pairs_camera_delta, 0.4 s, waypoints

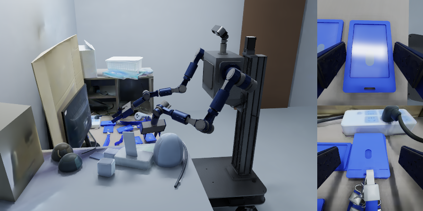R -341 101 2120, -83 55 10, -11 -34 93, 86. L -59 205 1869, -17 54 83, 96 -11 26, 67. Camera 869, 0 -94 -34

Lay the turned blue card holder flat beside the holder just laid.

R: position x=-1 y=+3 z=+1 rotation rx=+0.1 ry=+0.1 rz=-0.2 grip=-1 | L: position x=+4 y=+16 z=+7 rotation rx=+0.3 ry=+0.0 rz=-0.3 grip=-11
